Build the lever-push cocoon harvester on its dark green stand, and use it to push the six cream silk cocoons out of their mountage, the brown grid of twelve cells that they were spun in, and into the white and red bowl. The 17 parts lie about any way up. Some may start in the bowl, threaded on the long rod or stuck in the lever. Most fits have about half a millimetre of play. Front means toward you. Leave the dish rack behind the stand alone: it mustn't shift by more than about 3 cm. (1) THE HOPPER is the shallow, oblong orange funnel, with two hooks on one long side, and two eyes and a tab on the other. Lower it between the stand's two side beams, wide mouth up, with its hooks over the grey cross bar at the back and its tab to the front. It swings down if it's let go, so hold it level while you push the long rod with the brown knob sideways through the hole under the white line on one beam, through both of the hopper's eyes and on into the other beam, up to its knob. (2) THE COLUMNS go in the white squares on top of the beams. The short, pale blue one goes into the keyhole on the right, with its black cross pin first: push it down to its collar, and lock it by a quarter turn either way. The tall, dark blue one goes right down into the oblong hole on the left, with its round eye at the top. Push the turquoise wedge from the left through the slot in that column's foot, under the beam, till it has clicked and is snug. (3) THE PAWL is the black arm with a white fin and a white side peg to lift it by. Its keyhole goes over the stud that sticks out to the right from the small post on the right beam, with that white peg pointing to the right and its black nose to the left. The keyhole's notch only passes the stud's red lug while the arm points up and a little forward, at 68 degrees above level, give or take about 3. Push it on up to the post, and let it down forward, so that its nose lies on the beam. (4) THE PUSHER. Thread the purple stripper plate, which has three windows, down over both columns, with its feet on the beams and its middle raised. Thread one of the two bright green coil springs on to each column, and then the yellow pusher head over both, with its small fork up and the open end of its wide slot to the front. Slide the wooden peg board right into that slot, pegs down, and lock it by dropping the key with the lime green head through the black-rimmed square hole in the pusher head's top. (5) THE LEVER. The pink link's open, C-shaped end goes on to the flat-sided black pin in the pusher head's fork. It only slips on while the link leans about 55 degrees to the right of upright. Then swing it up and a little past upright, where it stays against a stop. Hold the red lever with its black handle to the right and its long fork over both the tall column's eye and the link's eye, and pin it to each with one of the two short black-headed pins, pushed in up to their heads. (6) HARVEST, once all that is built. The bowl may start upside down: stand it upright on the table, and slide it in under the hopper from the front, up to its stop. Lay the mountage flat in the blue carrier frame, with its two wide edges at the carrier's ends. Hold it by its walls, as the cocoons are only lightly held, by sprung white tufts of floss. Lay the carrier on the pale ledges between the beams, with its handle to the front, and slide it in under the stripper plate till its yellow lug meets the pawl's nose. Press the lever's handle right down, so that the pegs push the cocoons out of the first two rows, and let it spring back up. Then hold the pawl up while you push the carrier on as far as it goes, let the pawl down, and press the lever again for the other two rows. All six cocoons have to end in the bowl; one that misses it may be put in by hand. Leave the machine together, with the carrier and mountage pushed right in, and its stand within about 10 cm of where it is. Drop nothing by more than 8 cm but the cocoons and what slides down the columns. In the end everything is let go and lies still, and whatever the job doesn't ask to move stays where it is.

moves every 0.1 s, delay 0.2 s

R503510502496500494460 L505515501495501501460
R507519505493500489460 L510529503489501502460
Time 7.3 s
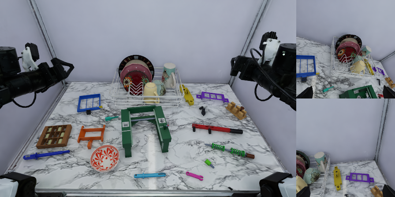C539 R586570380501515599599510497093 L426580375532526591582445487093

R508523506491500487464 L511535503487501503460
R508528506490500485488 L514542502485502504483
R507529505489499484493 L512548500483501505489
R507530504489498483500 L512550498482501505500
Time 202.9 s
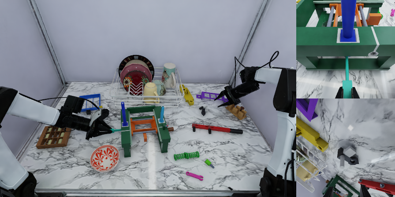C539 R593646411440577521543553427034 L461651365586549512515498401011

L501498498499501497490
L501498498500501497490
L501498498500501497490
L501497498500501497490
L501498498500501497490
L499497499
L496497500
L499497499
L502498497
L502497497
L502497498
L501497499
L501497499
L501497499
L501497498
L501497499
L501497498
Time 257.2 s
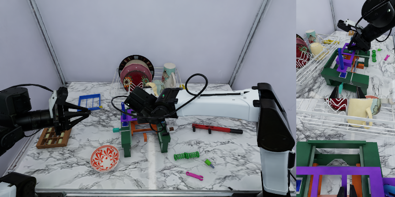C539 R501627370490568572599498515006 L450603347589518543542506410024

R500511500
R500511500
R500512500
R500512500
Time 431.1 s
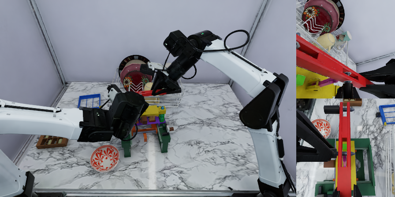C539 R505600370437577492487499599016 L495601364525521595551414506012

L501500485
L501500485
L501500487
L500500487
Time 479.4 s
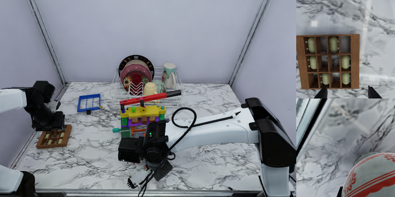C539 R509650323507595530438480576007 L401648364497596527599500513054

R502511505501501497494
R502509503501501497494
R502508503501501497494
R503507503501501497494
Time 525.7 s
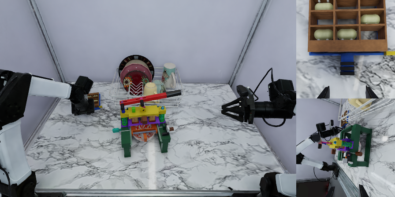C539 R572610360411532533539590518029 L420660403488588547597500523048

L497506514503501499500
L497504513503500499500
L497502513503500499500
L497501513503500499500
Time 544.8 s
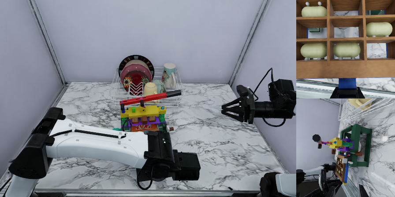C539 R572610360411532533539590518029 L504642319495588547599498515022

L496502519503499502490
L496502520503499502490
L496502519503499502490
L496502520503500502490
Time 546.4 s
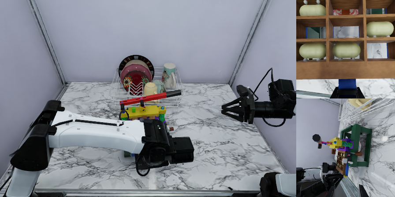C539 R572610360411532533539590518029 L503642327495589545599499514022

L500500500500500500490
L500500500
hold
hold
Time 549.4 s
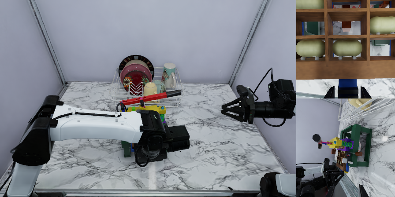C539 R572610360411532533539590518029 L502643330496592538599498515035

L501499486514504500500
L503497483517505498500
L505494488515503497500
L505493494517502495500
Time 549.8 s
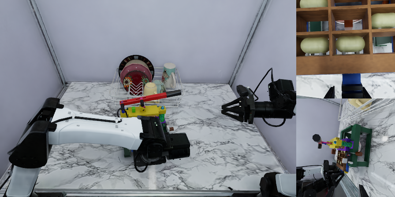C539 R572610360411532533539590518029 L501644328495589546599500512035

L505492498519502495500
L503494499519502495500
L504493497522504495500
L505492496525504494500
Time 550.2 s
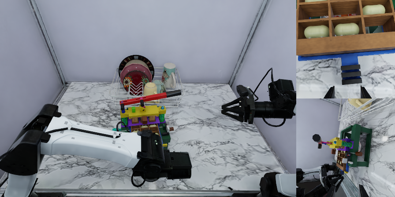C539 R572610360411532533539590518029 L501643325498580560600498507035

L505491499528505494500
L506490500529505493500
L506490503530505493500
L506490504530505493500
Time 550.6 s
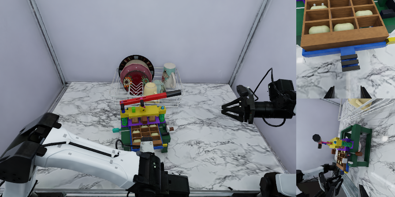C539 R572610360411532533539590518029 L501643322503566575600495500035

L506491505528505494500
L505493504527504495500
L505496503520503496500
L505499502513502498500
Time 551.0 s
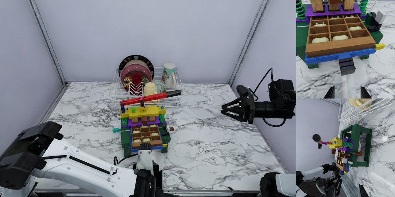C539 R572610360411532533539590518029 L502641323510544589599492492035

L504503501508501499500
L502506501505501501500
L501508500504500502500
L500509500503500503500
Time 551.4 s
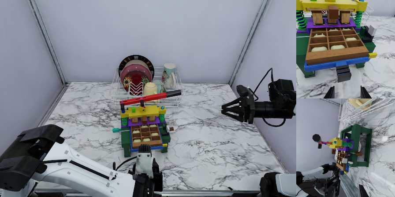C539 R572610360411532533539590518029 L503638323514533593599488490035

L500508499502500503500
L501505499
hold
L501498499
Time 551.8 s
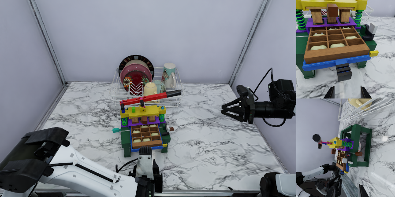C539 R572610360411532533539590518029 L503640324513531594599491490035

L501498500
hold
hold
hold
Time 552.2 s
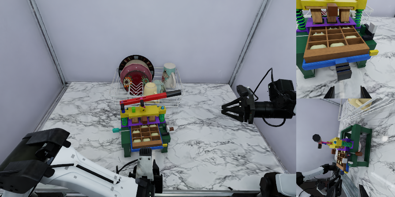C539 R572610360411532533539590518029 L503640324513530594599490489035

hold
hold
hold
hold
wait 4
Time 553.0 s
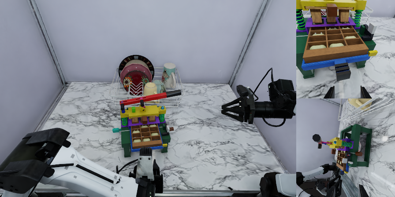C539 R572610360411532533539590518029 L503640323513530594599490489035

L500500503500500500465
L499500506499500500465
L499500508499499500482
L498500510
L496500513
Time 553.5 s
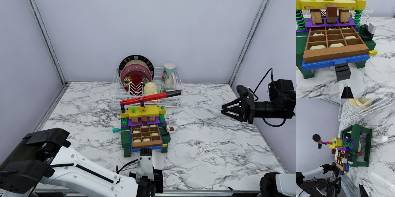C539 R572610360411532533539590518029 L503640323513530594599490489000

L496500512
L495500513
L495498512498500500500
L495497511
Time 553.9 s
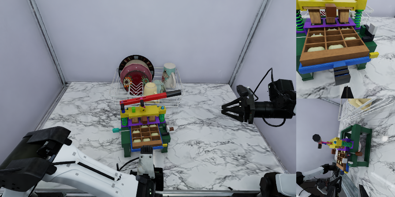C539 R572610360411532533539590518029 L504641325513530594599491490000

L495496512
L496497512
L495499511
L495500512
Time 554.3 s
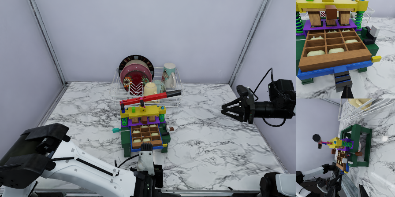C539 R572610360411532533539590518029 L503640328513530594599491490000

L495500513
L494500513
L494500514
L495500514
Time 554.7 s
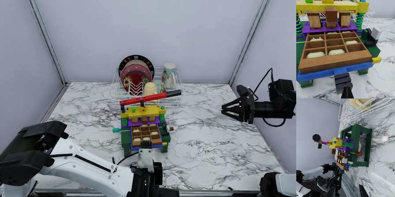C539 R572610360411532533539590518029 L503640330513530595599491489000

L495501513
L495501513
L495501513497500500500
L496501512497500499500
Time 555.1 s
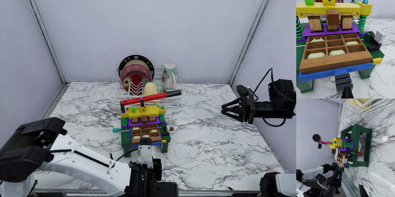C539 R572610360411532533539590518029 L502640333512530595599491490000

L496501513497500499500
L495502513496501499500
L495502512496501499500
L496501512496501499500
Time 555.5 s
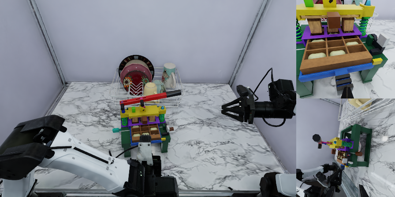C539 R572610360411532533539590518029 L502640336512529595599492490000

L497501512497501499500
L497502511497501499500
L496502512497501499500
L496502513496501499500
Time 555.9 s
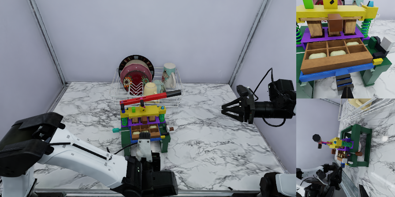C539 R572610360411532533539590518029 L502640338511529595599492491000

L496501512496501499500
L497501510496501499500
L496501509497500498500
L495502509497500498500
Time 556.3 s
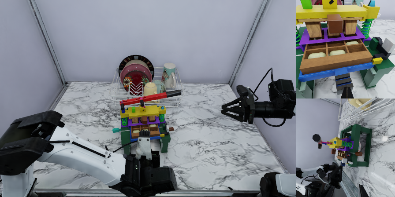C539 R572610360411532533539590518029 L502640340512530595599492490000

L495502509497500498500
L495502509497500499500
L495502509
L500500500500500500500
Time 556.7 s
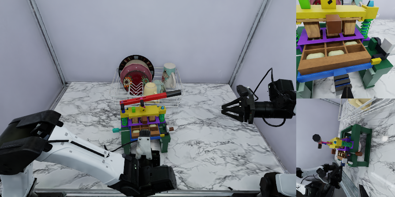C539 R572610360411532533539590518029 L502640340514531594599491489000

L500500500500500500500
hold
hold
R495490506505495496480 L500500498
R489480512511490492480 L501500495
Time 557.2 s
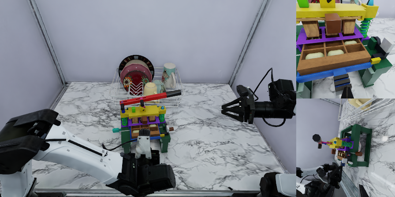C539 R572610360411532533539590518029 L502640340515532594599490488000

R484472517516485488487 L501500494
R482471517519484486500 L501500493
R483477514519484486500 L502500492
R483482511518484486500 L503500490
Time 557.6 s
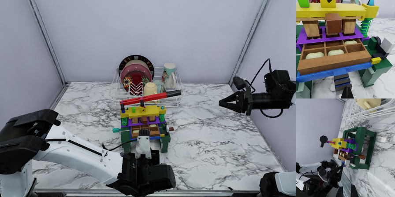C539 R569603364410534528542586530009 L502640340514532594599490488000

R482485510518483486500 L504499491
R481486509519483486500 L504499492
R480488507519482486500 L505500493
R480490506520482486500 L505500493
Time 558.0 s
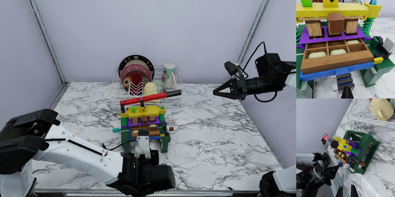C539 R562596369410539519543573553009 L501640340513533594599491489000

R479493506520482487500 L505500493
R479495505519482488500 L505500493
R478498504519481488500 L505500493
R478498503520481489500 L504501494
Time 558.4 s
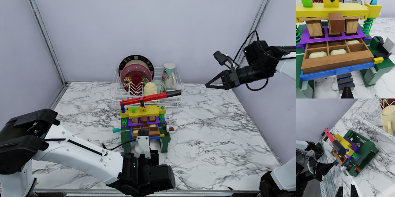C539 R555591372412545511538557573009 L501639339513533593599491489000

R478500502520480489500 L501501498
R478502501520480489500
R478503501520480490500 L499499502
R477506499519480490500
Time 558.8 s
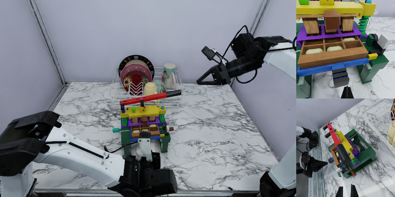C539 R547589374414551503527539588009 L502640337514533593599490488000

R477508498519479491500
R477509498520479491500
R479510497519480492500
R482510496516482493500
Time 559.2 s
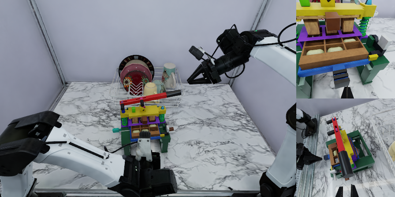C539 R537590374418557495507518598009 L502639338514532594599490489000

R486509497514485494500
R492507498510490495500
R494507498507493496500
R495506499505496497500
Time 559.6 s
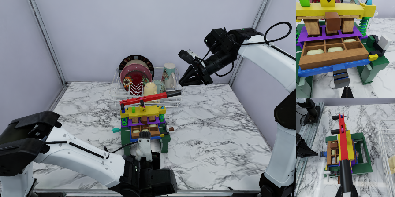C539 R531592374421561491493506600009 L502639338514532594599490489000

R494506499504497497500
R492507500503497498500
R492508501503498498500
R492509502503498498500
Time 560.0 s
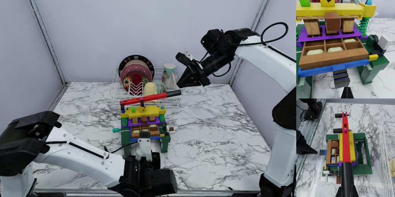C539 R530593372423563490489502599009 L502639338514532594599490489000

R495508503503499498500
R497508503
R499509503
R500509502
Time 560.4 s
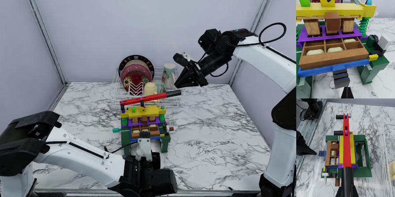C539 R527593372423563490487500599009 L502639338514532594599490489000

R500509501
R500508501
R500506501
R499504501
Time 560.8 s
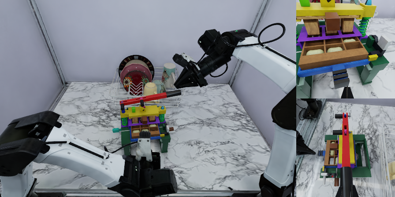C539 R527594373424564490487500599009 L502639338514532594599490489000

R500503501
R500502500
hold
hold
